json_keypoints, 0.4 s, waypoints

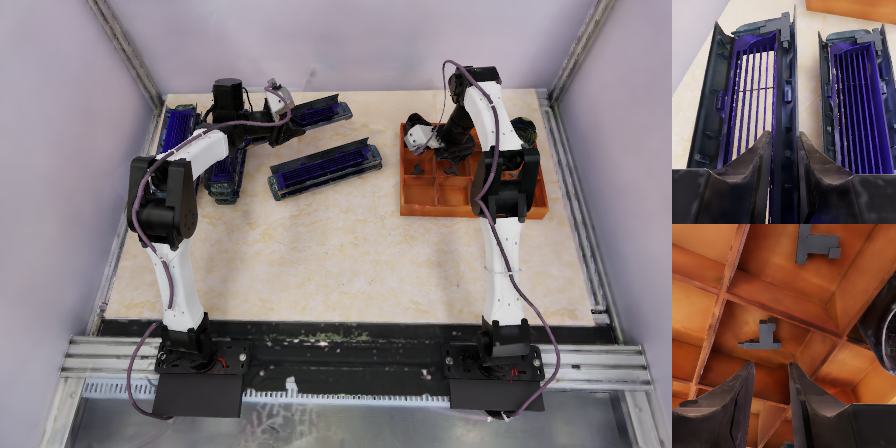R 485 -262 64, -7 22 -97, 93 36 2, 26. L 526 114 142, 40 -86 -31, -91 -36 -18, 18. Camera -184 -40 956, 48 6 -88, 3 -100 -6
{"right": {"points": [492.8, -288.7, 180.9, 463.4, -270.1, 63.8, 506.4, -253.7, 64.6]}, "left": {"points": [478.0, 217.4, 178.8, 508.6, 106.8, 138.7, 543.6, 120.7, 145.5]}}

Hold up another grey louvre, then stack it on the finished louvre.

{"right": {"points": [488.6, -287.9, 188.4, 458.6, -267.0, 71.9, 501.6, -250.6, 72.8]}, "left": {"points": [480.9, 217.3, 184.7, 519.5, 109.2, 148.2, 537.7, 116.1, 152.5]}}
